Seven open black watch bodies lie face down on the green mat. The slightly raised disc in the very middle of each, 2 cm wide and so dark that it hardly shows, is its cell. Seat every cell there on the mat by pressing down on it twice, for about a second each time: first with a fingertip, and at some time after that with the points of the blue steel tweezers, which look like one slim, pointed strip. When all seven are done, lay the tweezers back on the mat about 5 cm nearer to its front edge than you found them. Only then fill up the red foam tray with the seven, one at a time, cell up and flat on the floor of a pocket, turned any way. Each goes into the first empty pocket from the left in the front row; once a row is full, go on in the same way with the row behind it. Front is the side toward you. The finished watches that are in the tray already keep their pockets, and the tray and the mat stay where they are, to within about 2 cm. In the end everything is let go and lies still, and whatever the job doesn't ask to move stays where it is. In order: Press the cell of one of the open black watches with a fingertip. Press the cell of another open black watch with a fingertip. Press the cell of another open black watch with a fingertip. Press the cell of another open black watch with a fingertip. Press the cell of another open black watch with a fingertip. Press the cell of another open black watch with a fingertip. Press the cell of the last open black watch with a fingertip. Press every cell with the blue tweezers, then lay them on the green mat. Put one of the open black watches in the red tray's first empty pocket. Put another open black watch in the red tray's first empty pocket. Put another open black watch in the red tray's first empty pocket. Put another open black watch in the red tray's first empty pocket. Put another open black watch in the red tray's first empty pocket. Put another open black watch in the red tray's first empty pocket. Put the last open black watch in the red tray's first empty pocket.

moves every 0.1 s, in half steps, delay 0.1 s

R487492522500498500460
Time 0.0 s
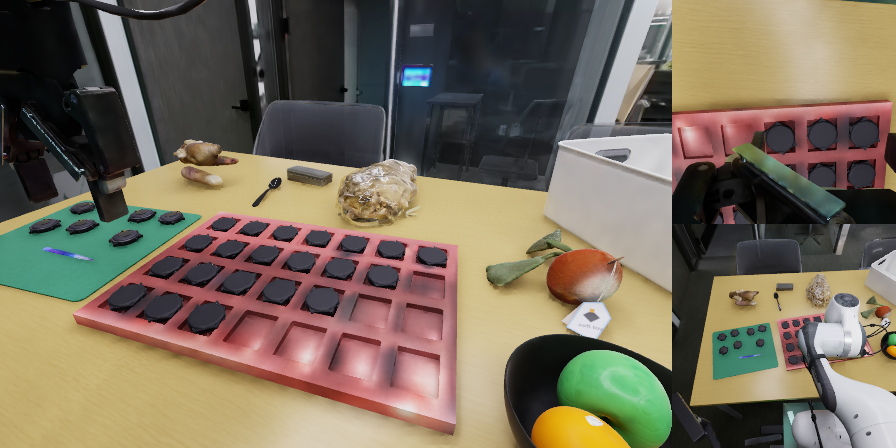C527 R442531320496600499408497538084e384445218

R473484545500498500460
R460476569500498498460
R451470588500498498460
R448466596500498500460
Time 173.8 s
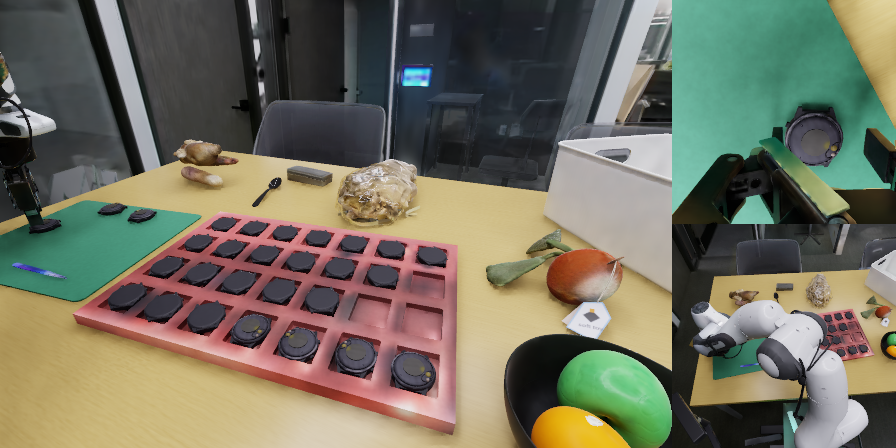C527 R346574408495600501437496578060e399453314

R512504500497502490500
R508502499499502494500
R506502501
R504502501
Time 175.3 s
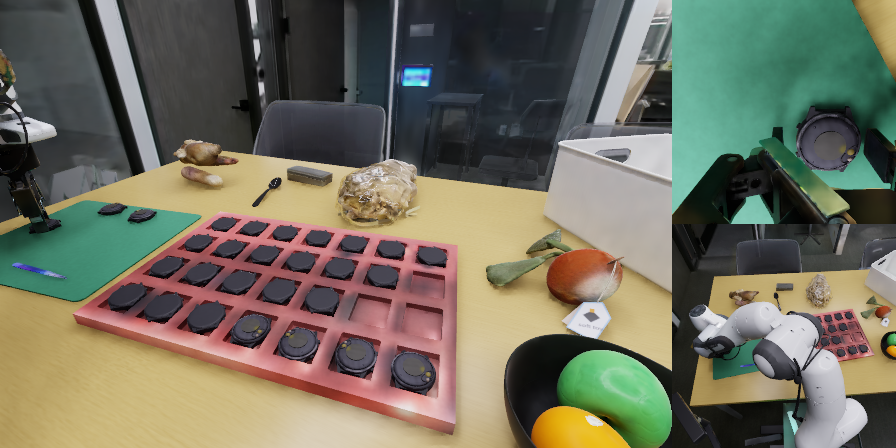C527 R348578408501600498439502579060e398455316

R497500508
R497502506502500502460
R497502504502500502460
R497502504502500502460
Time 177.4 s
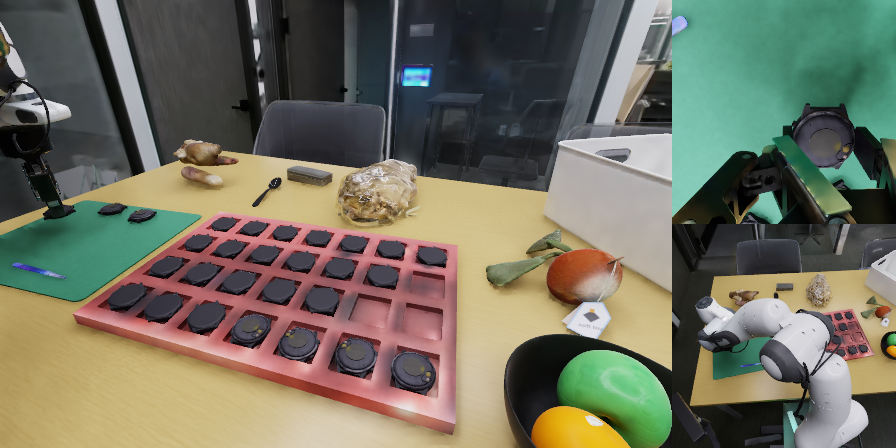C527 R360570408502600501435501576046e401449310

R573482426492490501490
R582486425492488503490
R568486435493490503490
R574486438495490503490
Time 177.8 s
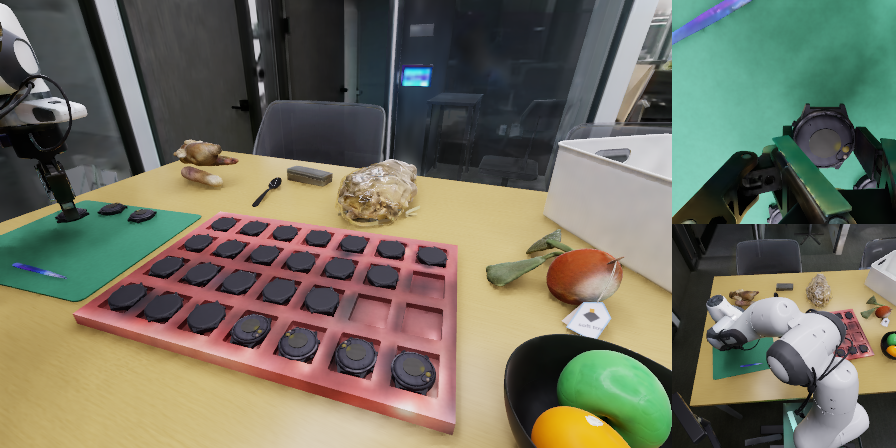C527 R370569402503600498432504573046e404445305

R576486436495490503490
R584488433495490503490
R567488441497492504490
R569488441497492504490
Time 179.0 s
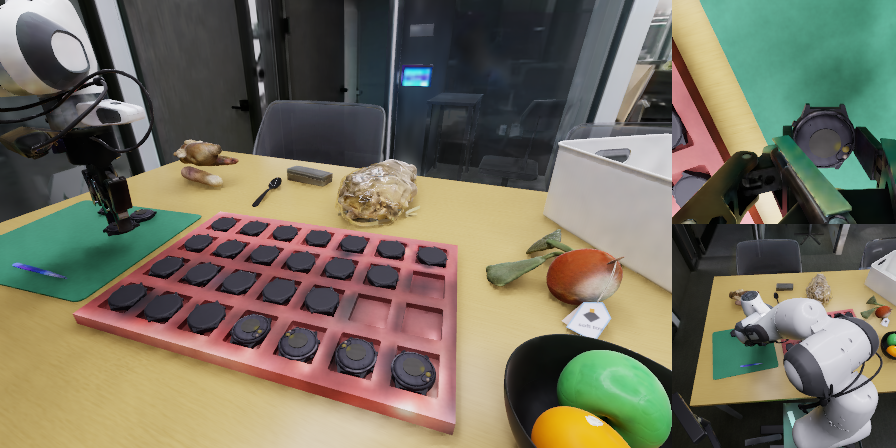C527 R403568387504600493424508565046e409438291

R567490441497490504490
R576490438497488504490
R560490446499492504490
R562490446499492504490
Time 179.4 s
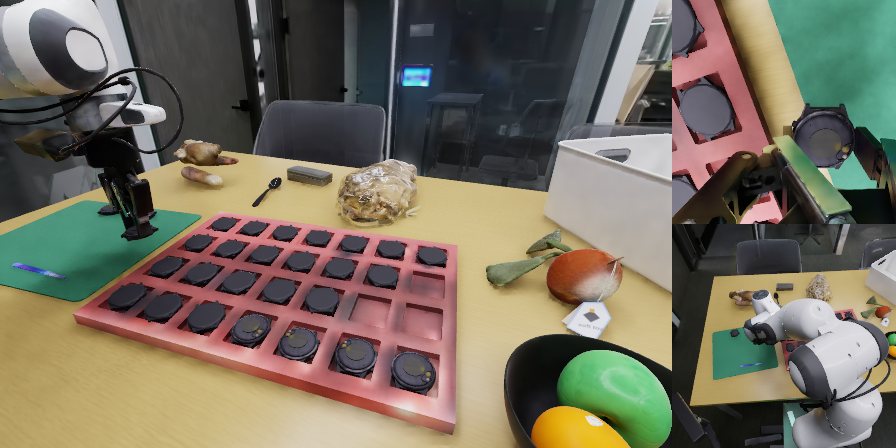C527 R414568382505600492422509561046e410437288

R565490445499490504490
R575490440497488504490
R558490448499492504490
R562490446499492504490
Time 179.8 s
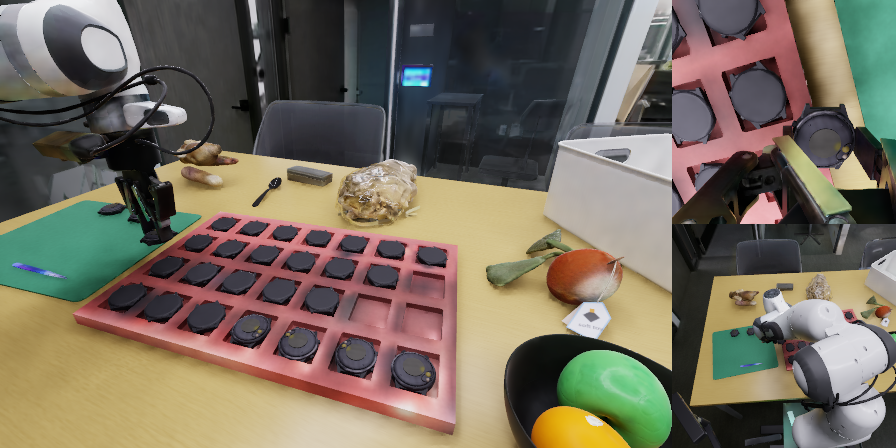C527 R425568377506599491419510558046e411436285

R565492445497490504490
R573492440497488504490
R558492450497490504490
R562492448498490502490
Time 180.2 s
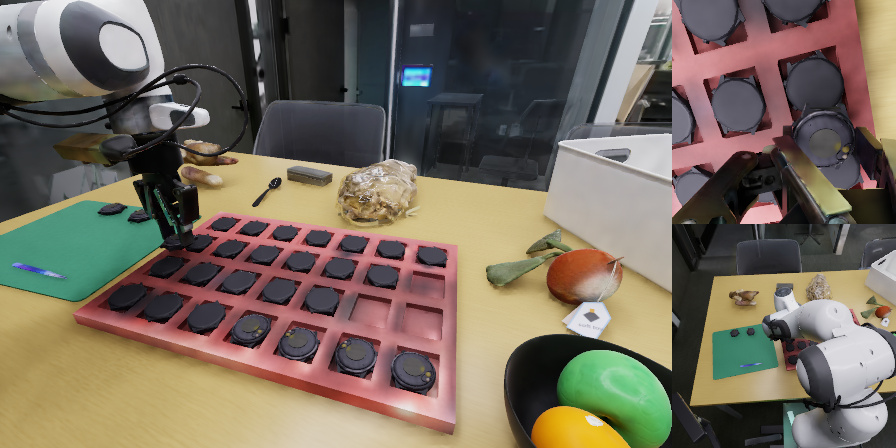C527 R435568372506599490417510555046e412435282

R564492447498490502490
R575492442498488502490
R562492448498490500490
R566492447498488500490
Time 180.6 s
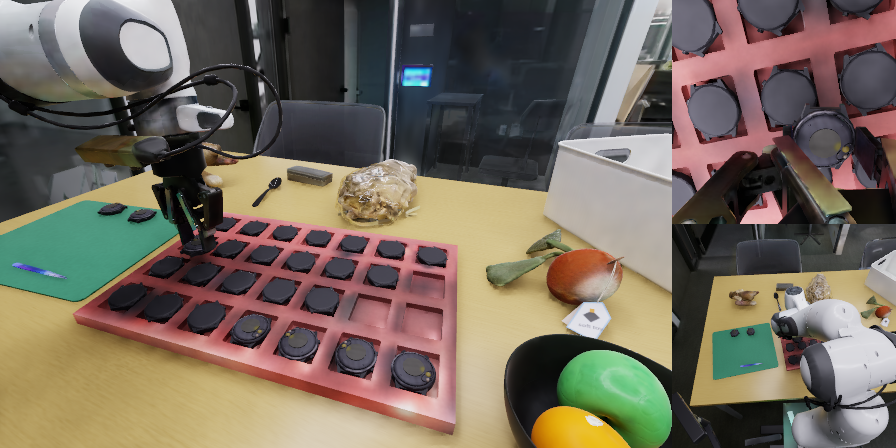C527 R445568368505599489416510553046e414435281

R569492445498488500490
R579492443498486500490
R564492451498488500490
R566492449498488498490
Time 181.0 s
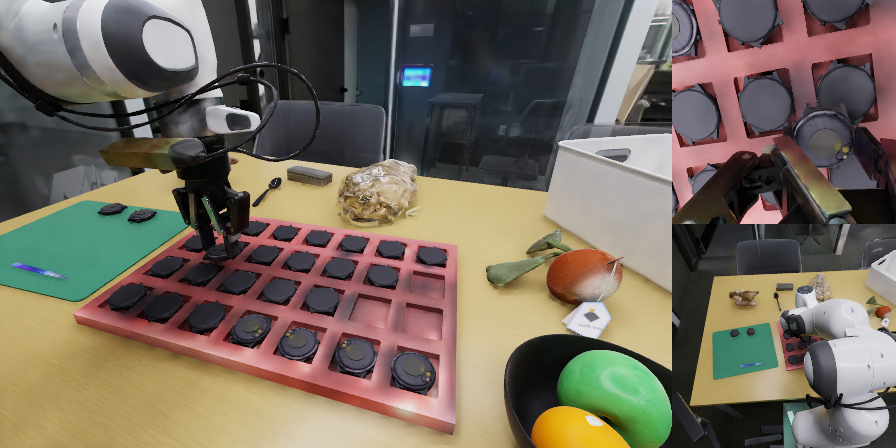C527 R456568362505599488414510549046e415435280

R568492449498488498490
R579492445498486498490
R561492452498488500490
R566490451498488500490
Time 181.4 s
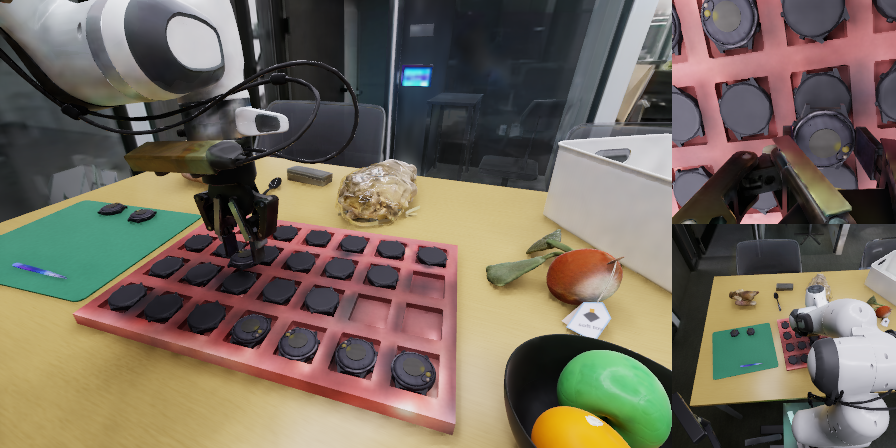C527 R467568357506599488412511546046e417435279

R569490453498488500490
R580490451498486500490
R564490461498488500490
R569490459496488499490
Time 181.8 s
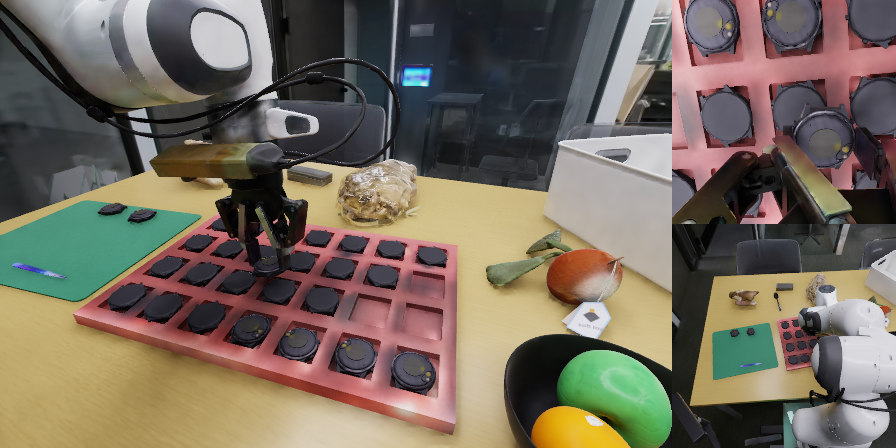C527 R477567351507599487410512542046e419435278

R572492462496488499490
R583494457496486499490
R568498465496488499490
R572500464496488501490
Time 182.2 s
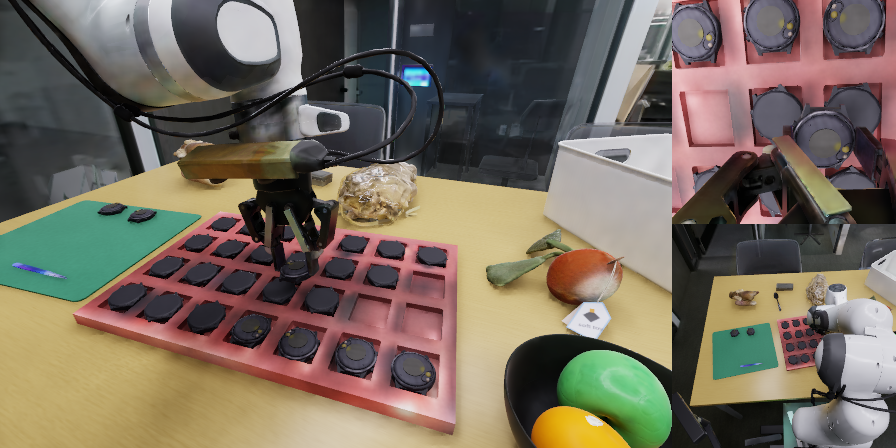C527 R487566346509599487409513539046e421435277

R576500463496488501490
R582500461496486501490
R570500466496488499490
R561504468496492499490
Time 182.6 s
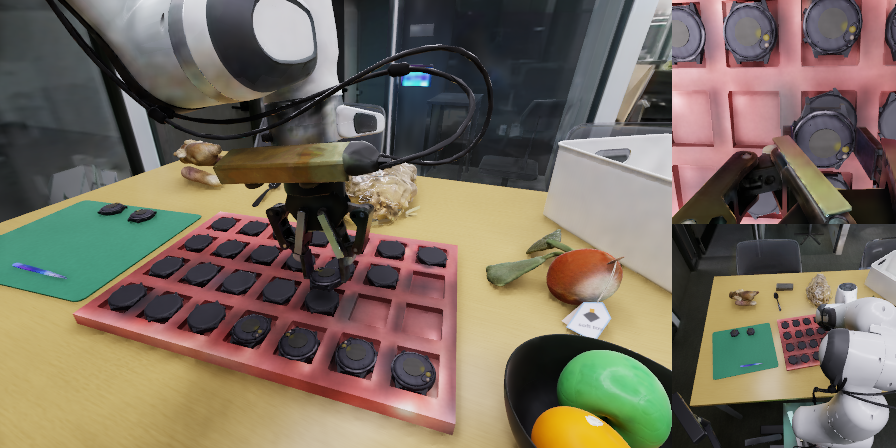C527 R497566342509599486407514535046e424436278

R552506475498494502490
R546508478498494502490
R543508480498494502490
R533508485
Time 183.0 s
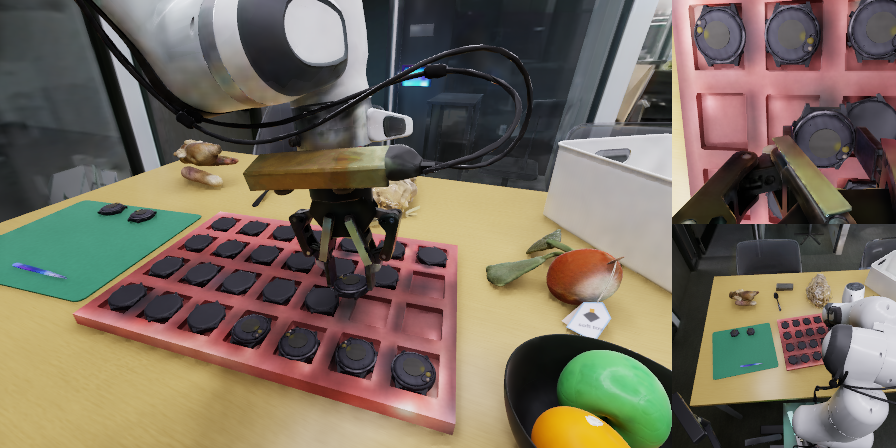C527 R505566338510598485407514533046e426437279

R526508488
R522508489
R522508487
R522510487
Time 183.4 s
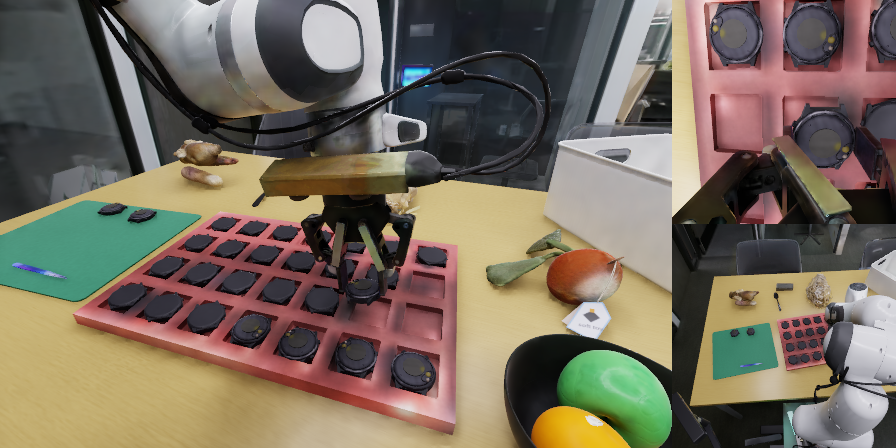C527 R508568337510598485407514533046e428438280

R520512487
R518514488
R514510490
R509506491
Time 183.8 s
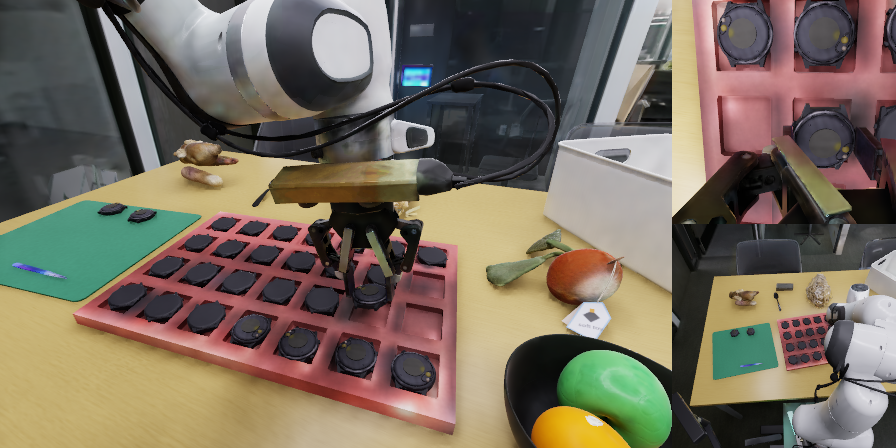C527 R510569336510598485407514533046e430438281

R507502493
R505500493
R505500493
R505500493
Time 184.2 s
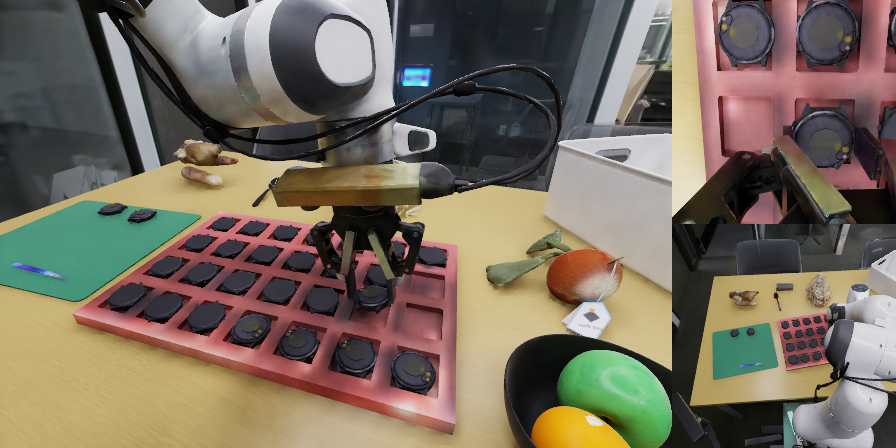C527 R511570336510598485407514533046e430439281

R505500493
R503500496
hold
R497500504
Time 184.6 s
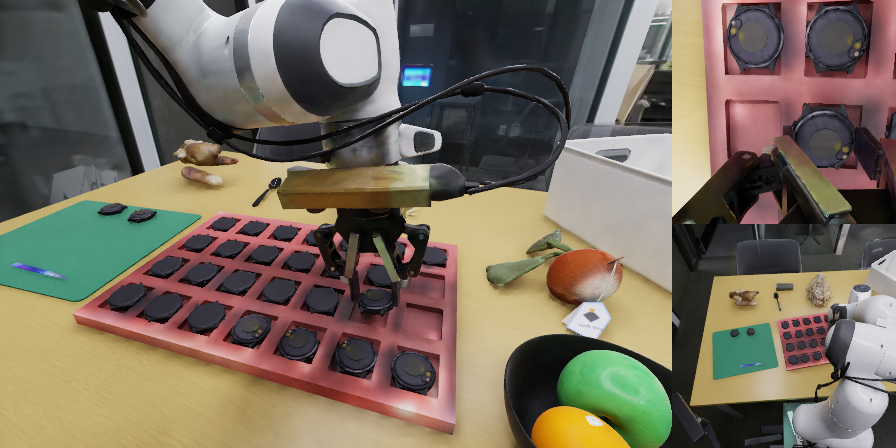C527 R512570335510598485406514531046e430439281

R495500503
hold
hold
hold
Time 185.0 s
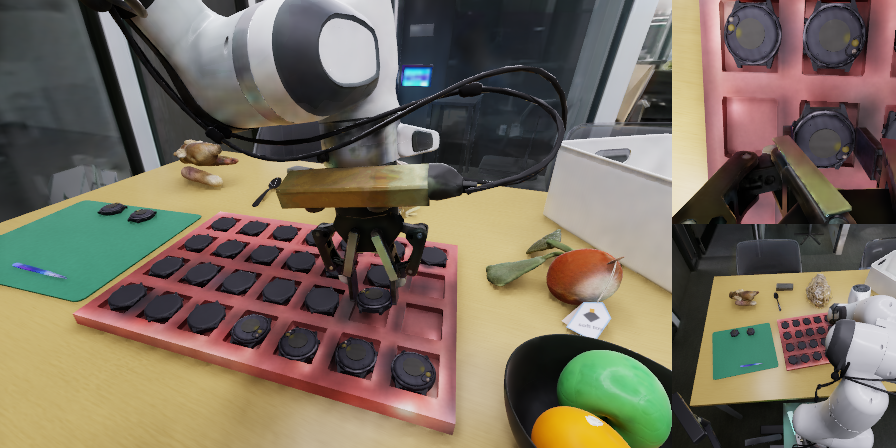C527 R511570335510598485406514531046e431439281

hold
R500506500
R500514502
R500520502
R500526502
R500524502
R500520502
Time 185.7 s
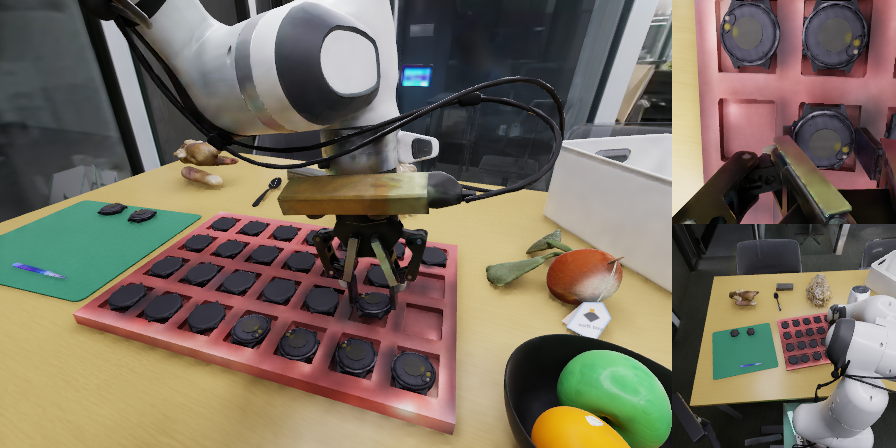C527 R511572335509598485406513531046e431439282

R502512500
R502506500
R499502504
R497502508
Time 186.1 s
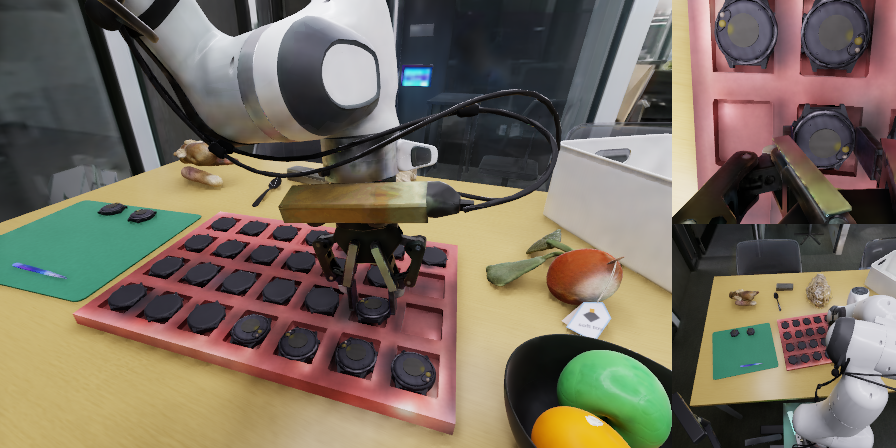C527 R511574335509598485406513530046e432440283

R494502513
R489504519
R489504519
R492506513510504503490
R495508507517504509490
R496510499524504516490
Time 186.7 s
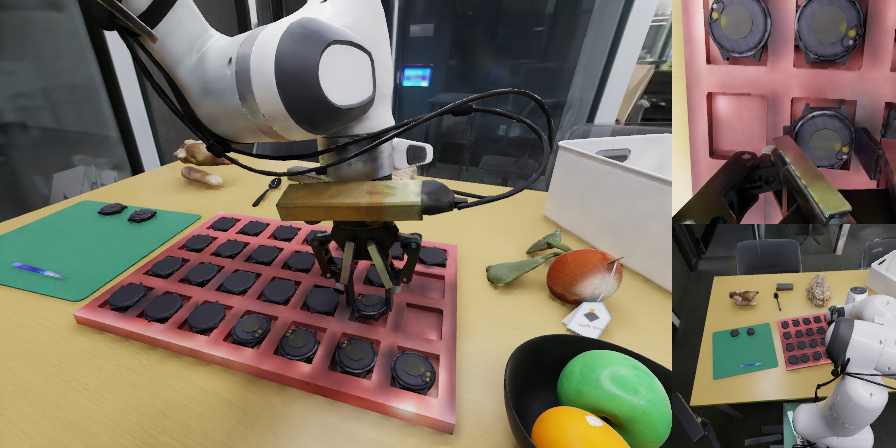C527 R510574337509599486406513530046e432440283

R497512492526502518490
R497512490522502515490
R493510493515502508490
R490508497509500505490
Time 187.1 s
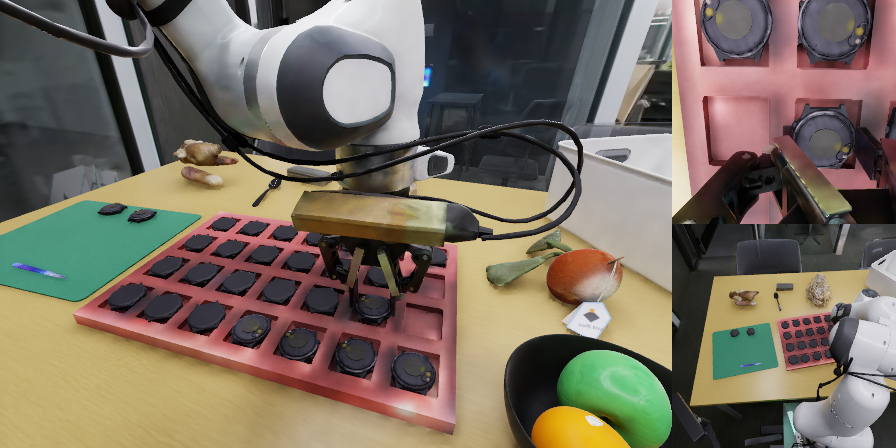C527 R511575337501600496405502532046e434440281

R490508497506500503490
R490506497506502503490
R490506497
R490506497
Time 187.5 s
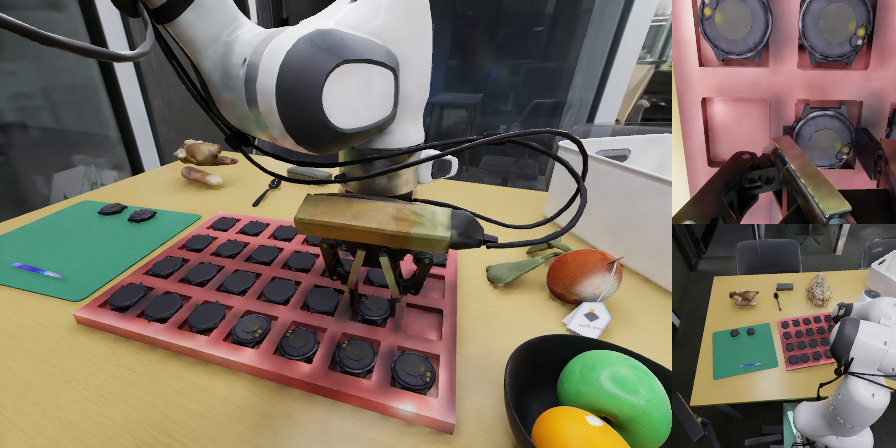C527 R511575337500600498405501532046e434440281

R492506497
R492506497
R492506497
R492506497
R495500493
R497494492
R497494492502500500514
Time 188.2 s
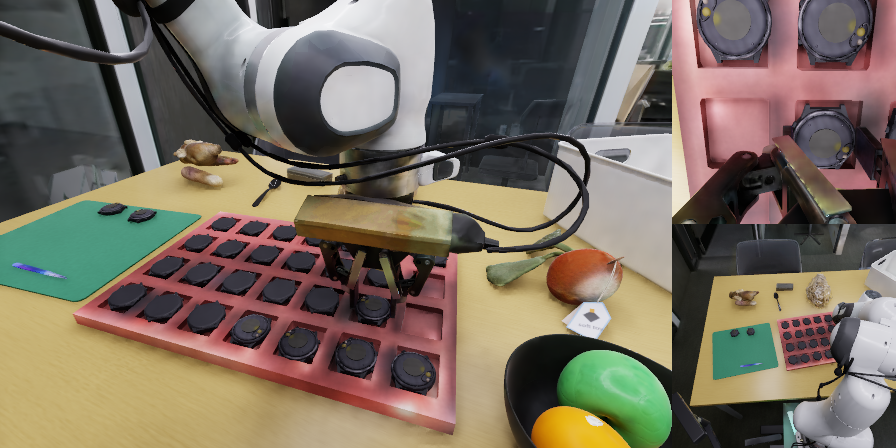C527 R511575337500600499405500532046e434440281

R497494492500500500507
R497494492500500500507
R497492493
R497466495
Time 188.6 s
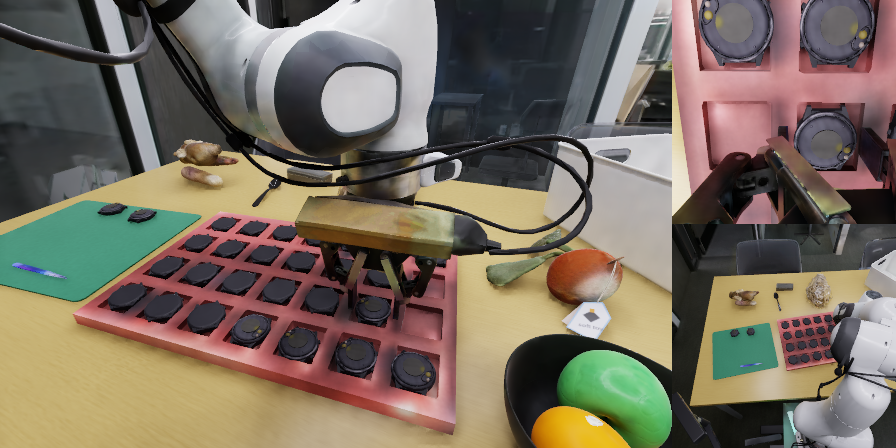C527 R511575336500600499405500533052e434440280

R494438497
R472442514500500500507
R446452526500500502507
R419470541497500504506
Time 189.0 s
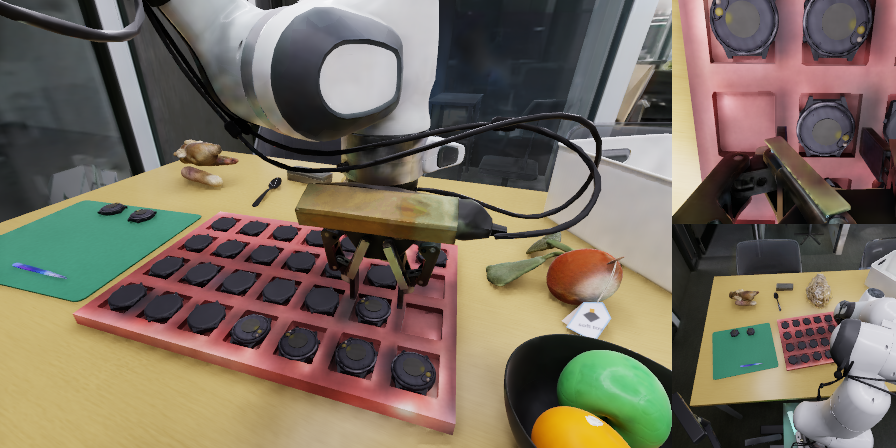C527 R512570337501600501405501532057e432439279

R402486548
R396492552495502503500
R420492535495504503500
R425490532
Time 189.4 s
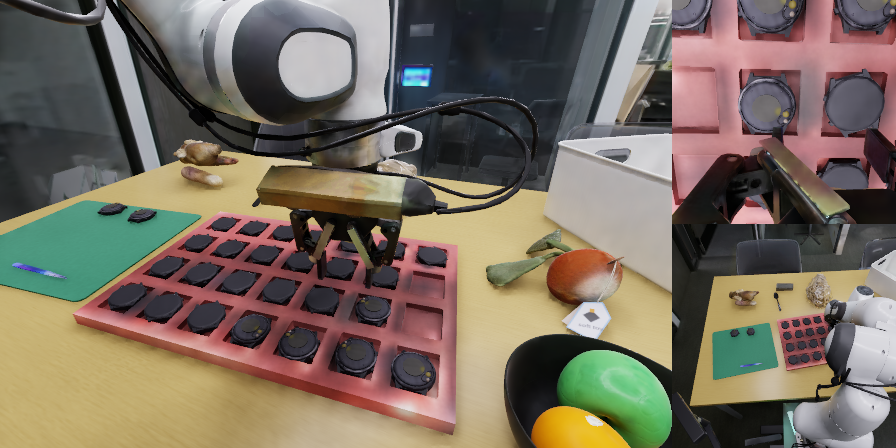C527 R501569345500600501405500531060e428437279

R427488532
R417488541
R433488531
R428488534
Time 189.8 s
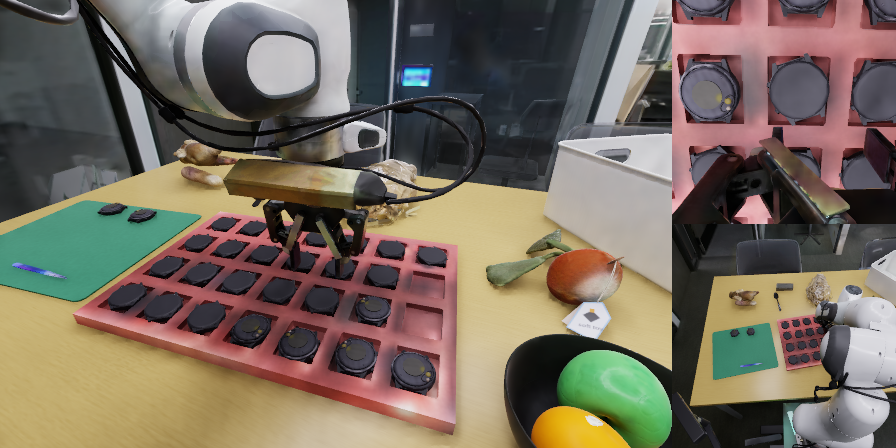C527 R491569352499600501405499531060e425437279

R428488536
R419488541
R435490531
R433490533
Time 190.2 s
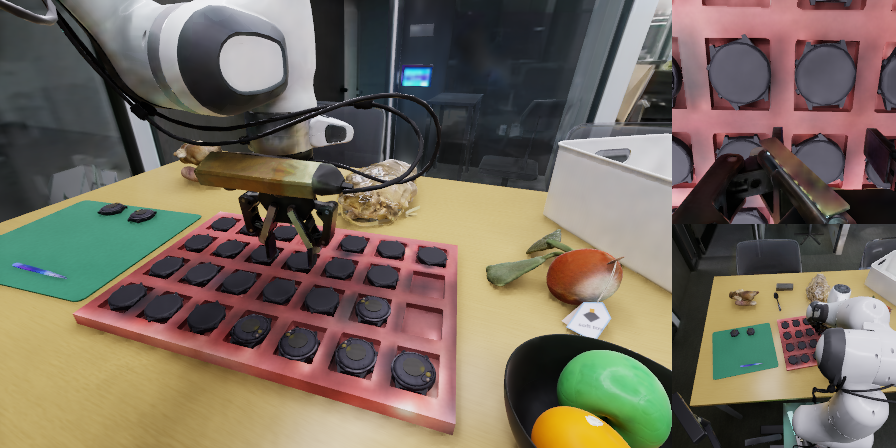C527 R481569358499600501405498532060e423436280

R430490534
R423490541
R439490532
R437490533
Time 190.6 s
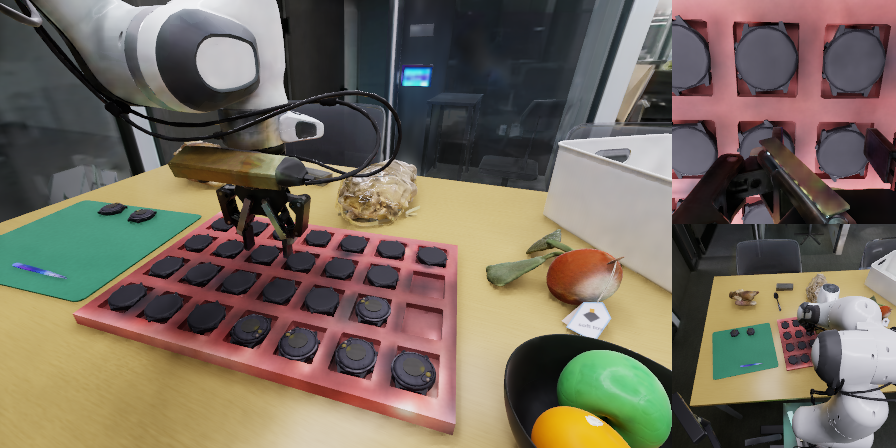C527 R471569365498600501405498532060e421436281

R436490535497502495500
R427490542497502495500
R443490534497502495500
R440492538497502495500
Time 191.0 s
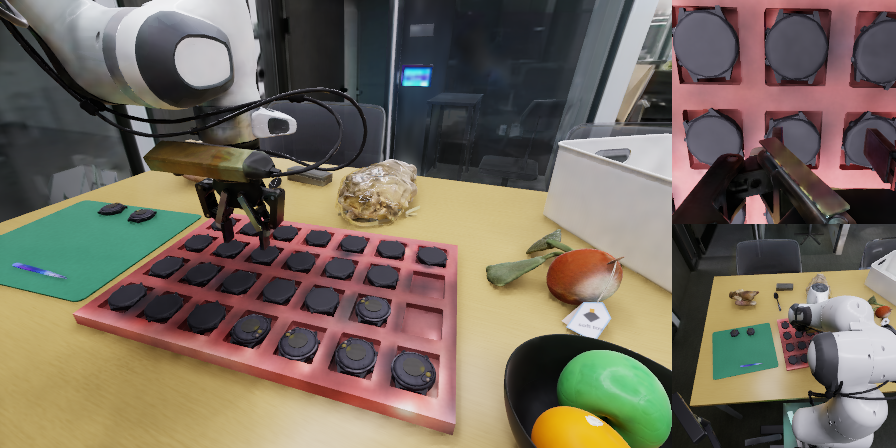C527 R461569371498600501405498532060e419436283

R439492542497502495500
R432492551497502495500
R447494543497502495500
R444496549496502497500
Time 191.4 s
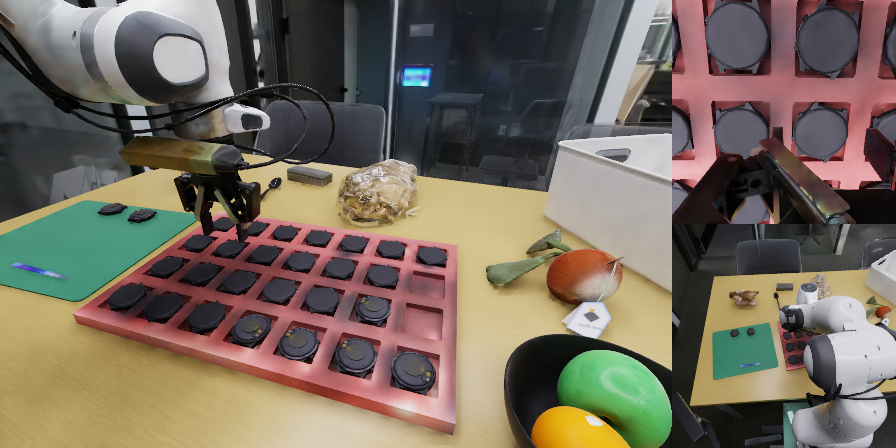C527 R451568376498600502405498531060e417436284

R442498552494504497500
R433500559494504497500
R447500547494502497500
R443502546492502497500
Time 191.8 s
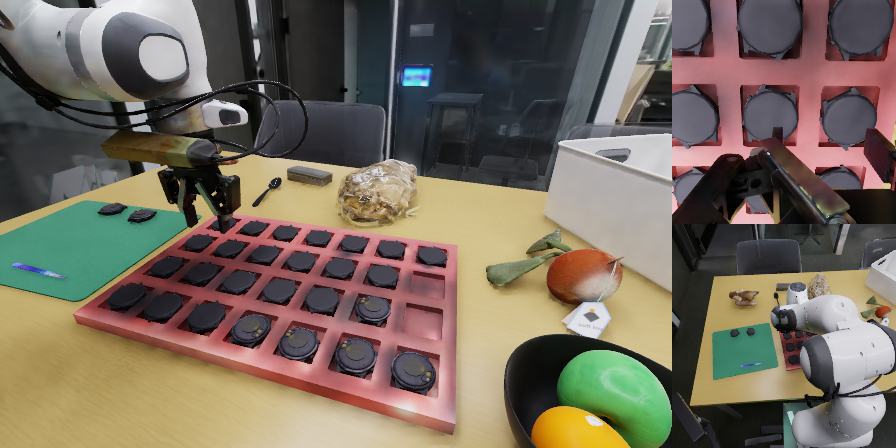C527 R442568383498600503405498532060e416437286

R442500548492502497500
R431500555492504497500
R445500543492502497500
R443500544492502497500
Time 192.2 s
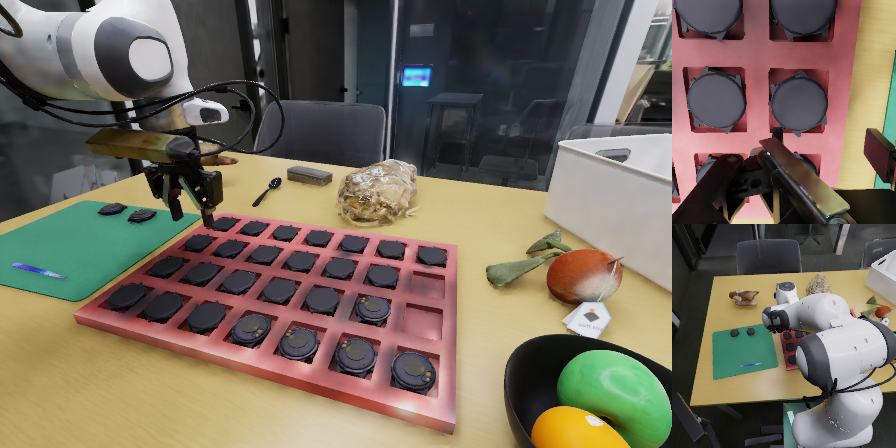C527 R433568390498600503405497531060e416438290

R441500546490502497500
R432498553490504497500
R447498543490504497500
R443500546493504495500
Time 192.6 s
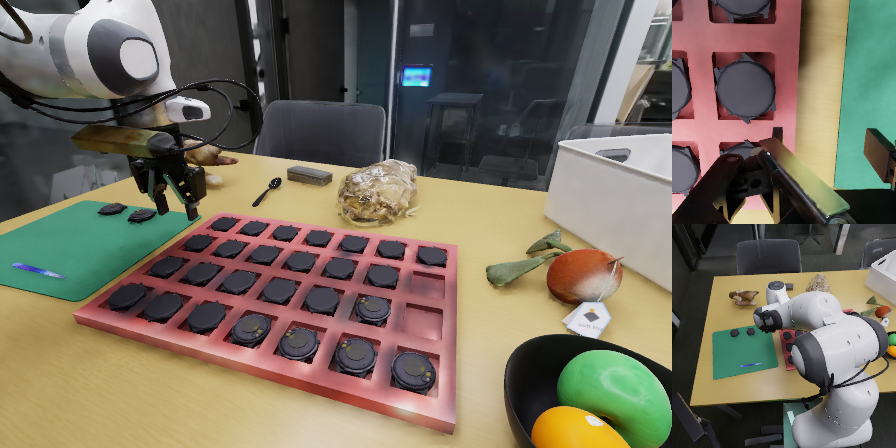C527 R423568396498600503405497531060e415440294

R441502548493502495500
R432502553493502495500
R446502541491502495500
R443508544491502495500
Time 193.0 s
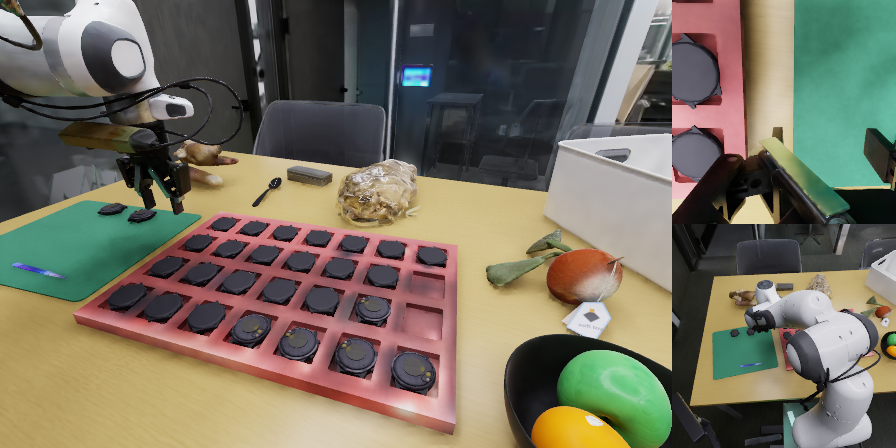C527 R414568403498600504405497531060e414442298

R442514548491504495500
R438516552493504495500
R447516543493504495500
R454516538493502495500
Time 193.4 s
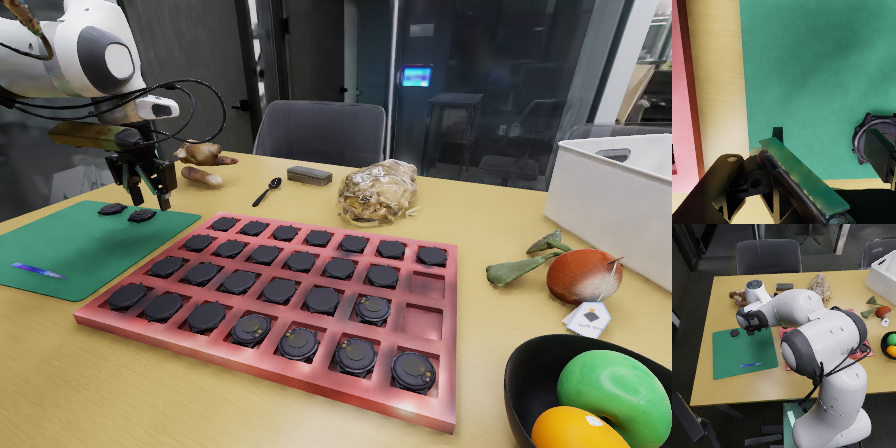C527 R405569409497600503405496531060e413445303

R463512533491502495500
R467510532491504493500
R470508528493504493500
R477506521493504493500
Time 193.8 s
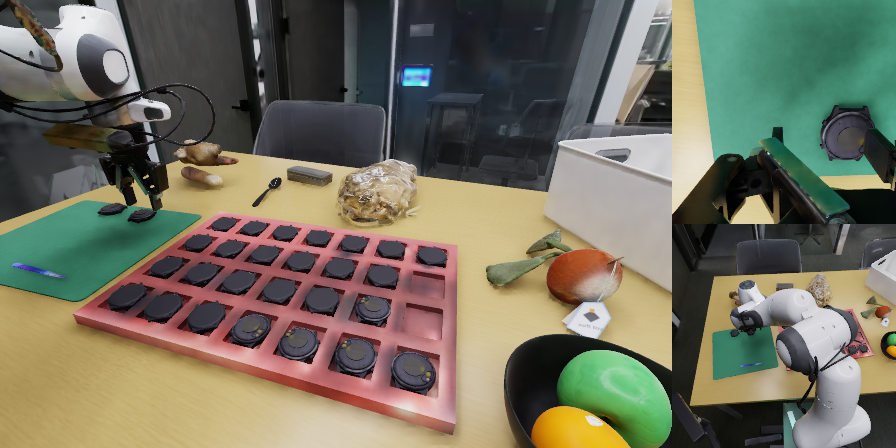C527 R399571414497600503405496531060e412448308

R484508516493502493500
R488508512493502493500
R488510510493502493500
R486510510493502493500
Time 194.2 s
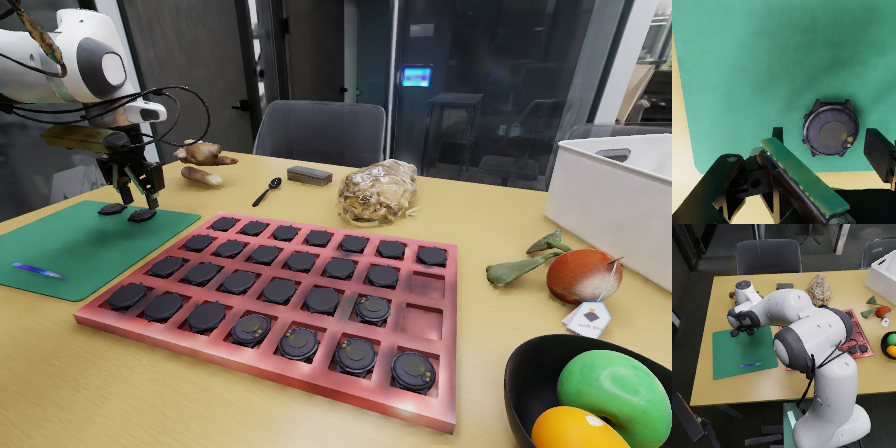C527 R396572416496600503405496531060e412450310

R489512508493502493500
R489514508493504491500
R493512505493504491500
R497508504493504491500
